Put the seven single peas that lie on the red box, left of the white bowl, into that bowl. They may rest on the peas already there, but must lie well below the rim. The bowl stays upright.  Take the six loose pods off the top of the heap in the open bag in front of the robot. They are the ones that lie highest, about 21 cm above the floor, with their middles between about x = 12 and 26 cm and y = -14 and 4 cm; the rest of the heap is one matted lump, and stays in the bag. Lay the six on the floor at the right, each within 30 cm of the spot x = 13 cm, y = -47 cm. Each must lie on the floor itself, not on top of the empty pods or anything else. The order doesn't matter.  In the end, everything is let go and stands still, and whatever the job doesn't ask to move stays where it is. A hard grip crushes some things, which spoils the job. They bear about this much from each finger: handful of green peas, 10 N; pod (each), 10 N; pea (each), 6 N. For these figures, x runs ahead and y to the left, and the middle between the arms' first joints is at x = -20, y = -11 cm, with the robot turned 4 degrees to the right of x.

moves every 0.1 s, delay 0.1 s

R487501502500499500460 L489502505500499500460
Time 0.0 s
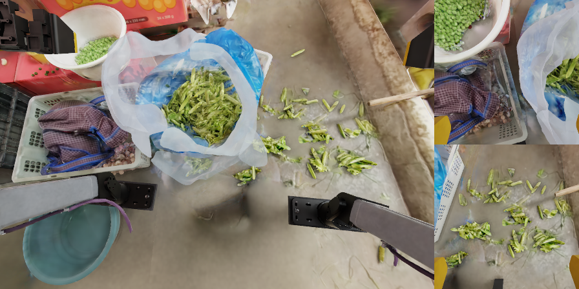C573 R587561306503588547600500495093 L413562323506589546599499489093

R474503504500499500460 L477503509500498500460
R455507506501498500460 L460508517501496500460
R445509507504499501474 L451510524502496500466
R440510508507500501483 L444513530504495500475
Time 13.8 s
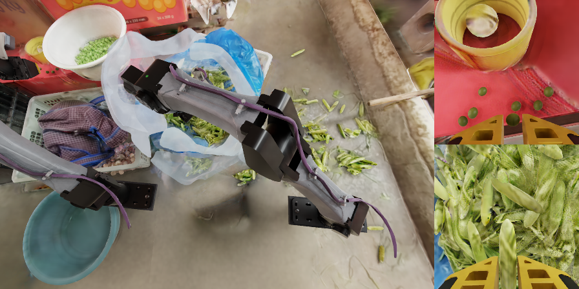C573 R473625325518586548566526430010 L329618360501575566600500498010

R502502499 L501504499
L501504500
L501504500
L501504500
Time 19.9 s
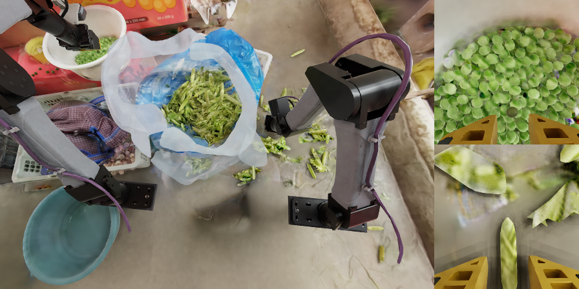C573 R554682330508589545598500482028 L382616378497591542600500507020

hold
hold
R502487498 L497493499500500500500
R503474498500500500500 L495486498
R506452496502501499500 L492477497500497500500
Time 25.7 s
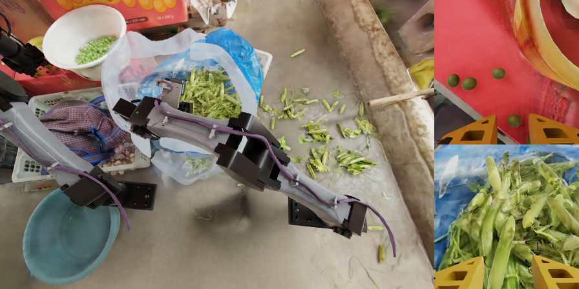C573 R465627328525558578595499470033 L329626362474594523566500575020

R499518507 L498501501
R499520507 L499502499
R500520507 L500502498
R500518506 L500501498
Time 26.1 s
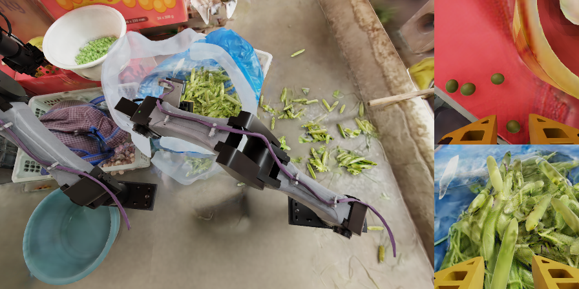C573 R465629330524558578595500470033 L329626363473593524566500575020

R500515504
R499513503 L498498500
R499512502 L499498500
R499512502 L499498500
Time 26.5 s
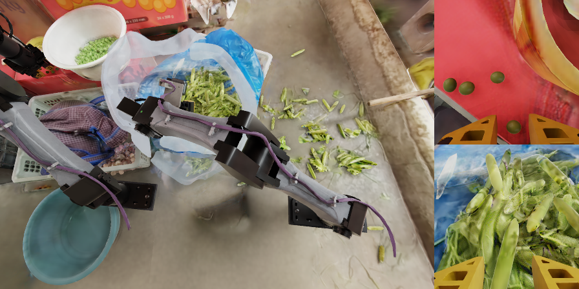C573 R465630330524558578595500470033 L329627362473594523566500575020

R499512502 L499498500
R500511502 L499498500
R500509502 L499498500
R500504501 L499498500
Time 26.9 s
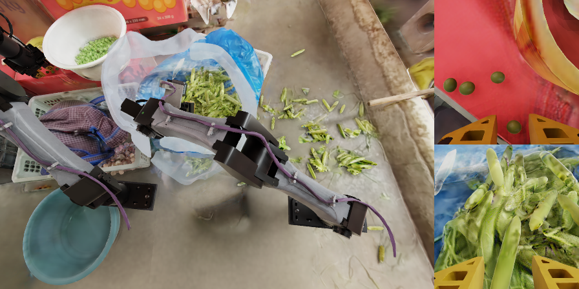C573 R465632331525558578596498471033 L329627362473594523566500575020

L499498500
hold
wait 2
L501498501
R499501500500500501476 L501498501500500500490
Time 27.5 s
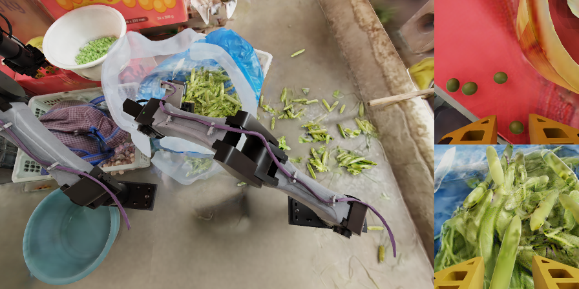C573 R465633331525558578596498472033 L329627362473594523566500575020

R499501500500500501476 L501498501500500500490
R499501499500500501487 L500498501500500500494
R499501498
hold
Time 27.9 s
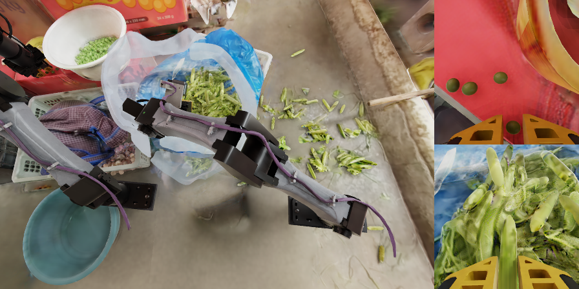C573 R465633331524558578596498471011 L329627362473594523566500575010

hold
R497487487 L501487500
R494473475 L502476499
R494473476 L502479498
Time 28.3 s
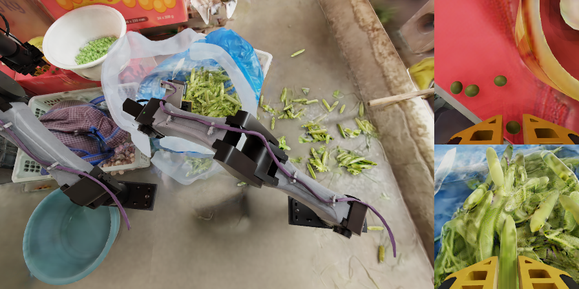C573 R465633331525558578596498471011 L328624363472593525566500575010

R496474480 L504491496
R497477486 L507506492496500497500
R500477493 L507509492496500497500
R500476496 L505508494497500498500
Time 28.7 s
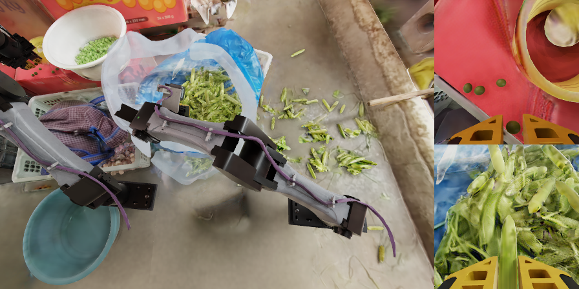C573 R464632326524560576596497472011 L327618364471592526566499575010

R500476497 L505508494497500498500
R500478498 L505508494497500498500
R500482498 L504506495497500498500
R500485498 L503502497
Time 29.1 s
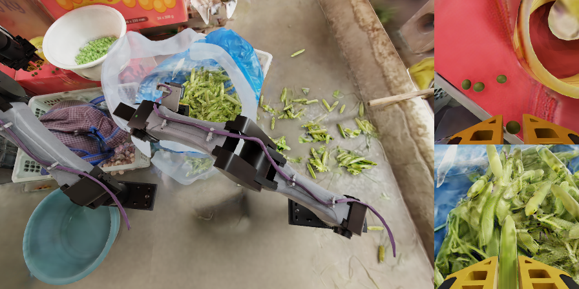C573 R464630326525560576596498471011 L328620363473593524566500575010

R499486500
R499489501
R500490502
R499491502
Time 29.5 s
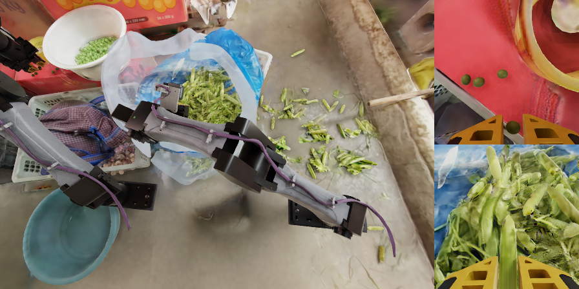C573 R464629325525559577596497471011 L329620362473594523566500575010

R499492502
R499495501
hold
hold
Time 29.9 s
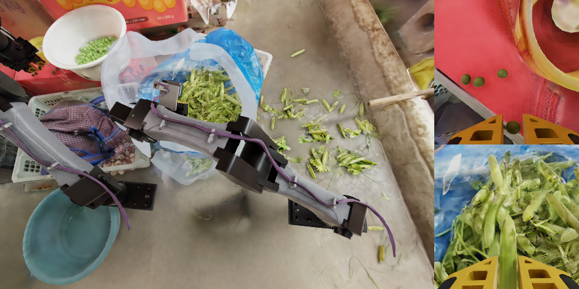C573 R464626326525558578596498471011 L329620362474594523566500575010

R500503500
R500503500 L499499501
R500503500 L499498501
R500502501 L499499501
R500502501 L499498501
R500502500 L498498501
R500502500 L498498501
R500502500 L499499501
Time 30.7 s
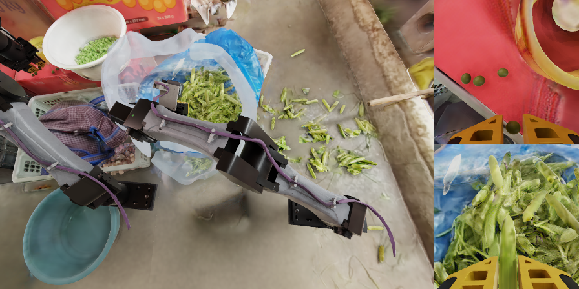C573 R464626326525558578596498471011 L329620362474594523566500575010

R500502500
R500502500
R500502500
R504492494 L499494500
R509483488499499500500 L499488498
R528471484498500501500 L500479495
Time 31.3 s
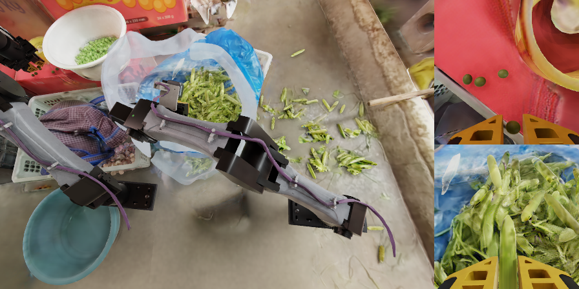C573 R465626325526558577596497471011 L329619362473593523566500575010

R542462482498501504500 L503476491500501500500
R555461484498501506500 L508470485499502499500
R560465488497501508500 L511460481500503500500
R565476493496501508500 L519446483502505501500
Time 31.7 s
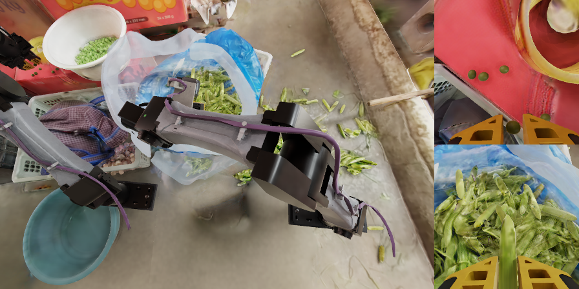C573 R481614318526559576596495471011 L330616361474594522566501575010

R569485499494501506500 L526435486504506503500
R571492503493501504500 L535436492504507502500
R569494504492500504500 L541447497503507501500
R568501506492498504500 L549461505501508500500
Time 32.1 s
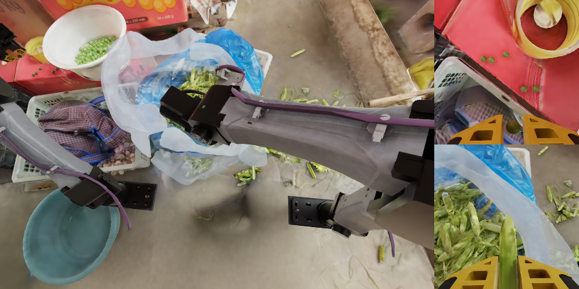C573 R507605316527563573594498467011 L334601358472593525568501573010

R568508507492497504500 L551467510501508500500
R565522509491496503500 L550470512502507501500
R560532512491496503500 L548468513503505502500
R551545514492494504500 L546471515505504502500
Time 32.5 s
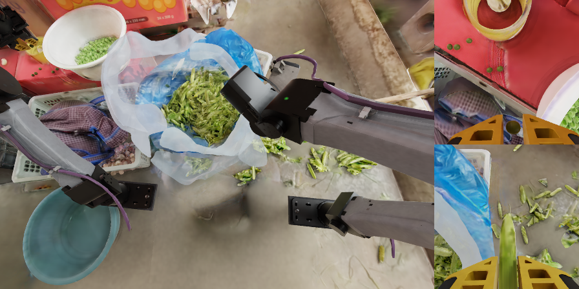C573 R535606317529569567593498462011 L349597363476594526576502565010

R544554515492493505500 L545476516505503502500
R535560516494493506500 L543486515506502502500
R529561518496492508500 L540496514506502502500
R523566520497492508500 L534506513506501502500
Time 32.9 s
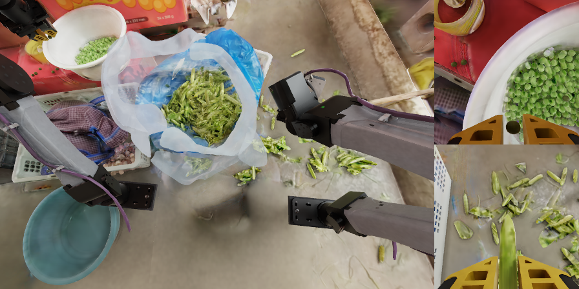C573 R556623317530575558591494460011 L364597369478594527580502559010

R522573520497492507500 L527510517508501503500
R518576519498492507500 L519512517510501504500
R516574520500493507500 L515511516511500504500
R511569522503493507500 L511506516512500504500
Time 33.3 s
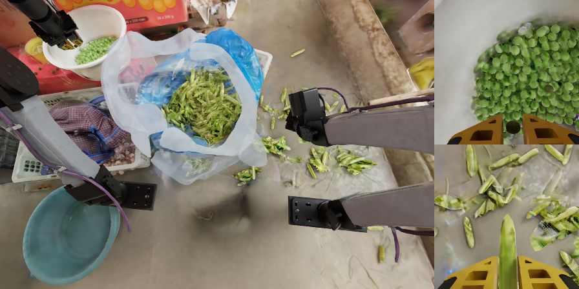C573 R568648317529582550591492460011 L374608370479595524583504556010

R508566523504494507500 L508501517513500503500
R504557521506494507500 L506497515512500503500
R501550520506494506500 L505496513511499503500
R496537524508494506500 L503494511511499503500
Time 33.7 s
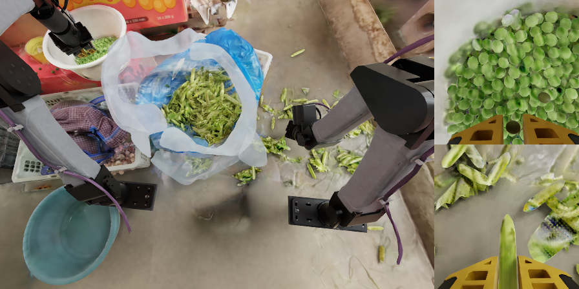C573 R575670317526585545592492461011 L377617372479594526584504555010

R494529525509495505500 L503493509510499502500
R493520519507496505500 L502490508509499502500
R494516513505496504500 L501486508509499502500
R495512509503497504500 L501483507509499502500
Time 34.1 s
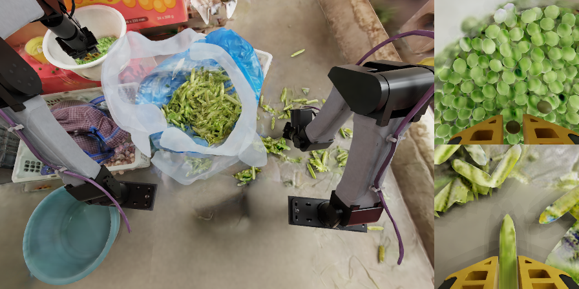C573 R575678321524584549593496462011 L378620373478593528584503554010

R496511506502497504500 L502484505508499501500
R496510504501497503500 L502483504507499501500
R496510502501497503500 L502482505507499501500
R496511502500497503500 L502481504507499501500
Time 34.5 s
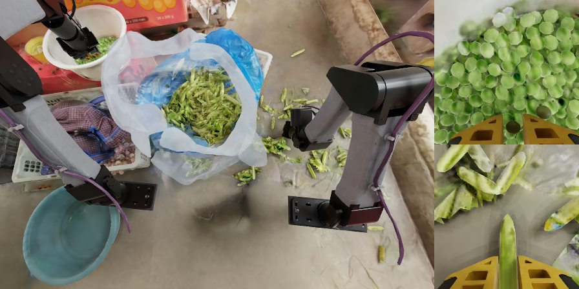C573 R574678322523582551593497462011 L378621374478593529584503554010

R496511501500497503500 L502482504507499501500
R497510500500497503500 L502483504506499501500
R498505501 L502487504505499501500
R498501502 L501495503
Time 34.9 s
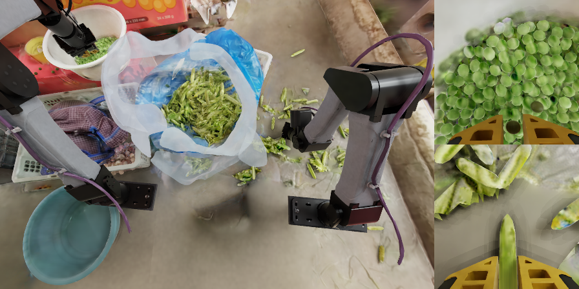C573 R574681322520583551593499464011 L378616375477591534583501555010

R499500502
R499500501 L499504498
L499503498
L499503499
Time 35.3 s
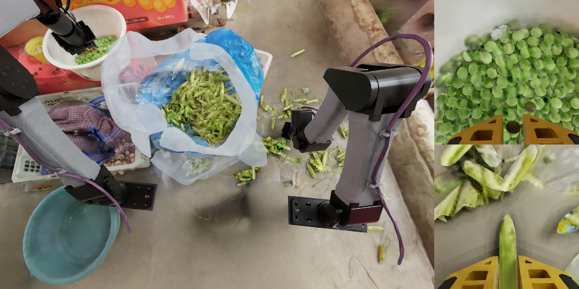C573 R573680323519583553594501465011 L378616375476591535583500555010

L499502499
R501501498 L499502499
L499502499
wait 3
R500501499499501499518 L500502500499500500510
R501501499499501499518 L500502500499500500510
R501501499499501499510 L500501500499500500507
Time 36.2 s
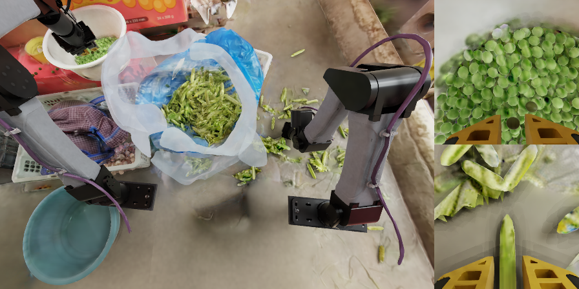C573 R573680323519583553594501465023 L378616375476591535583501556016

R501501498
R501501498
R501501498
R499488498499500499500 L498493500
